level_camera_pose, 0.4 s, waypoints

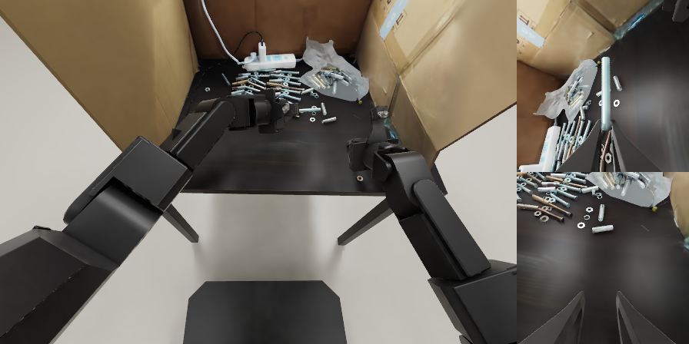R 245 473 351, -11 62 77, 99 0 14, 31. L 91 440 437, 82 39 42, 5 68 -73, 9. Base. Camera 555, 0 87 50, 100 0 0
R561618338489562577599500514031 L523610359582539542505568427009 B500500500

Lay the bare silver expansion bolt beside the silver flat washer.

R560615326488562577599501515032 L524612359574551543508556418000
